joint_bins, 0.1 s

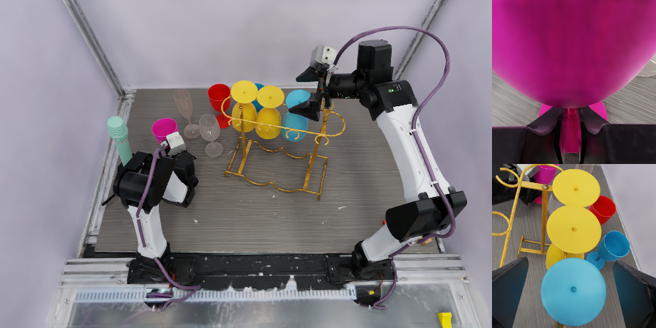R joints 11 91 105 -42 -57 -40, 364 -97 388, 29 92 -26, 94 -23 25, 87. L joints -16 112 28 71 -42 -8, 408 302 49, 88 45 -18, 45 -89 -2, 9. Camera -170 25 965, 50 2 -87, -1 -100 -2

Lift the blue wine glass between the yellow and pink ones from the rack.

127 128 128 128 128 129 255 128 132 129 130 126 129 0
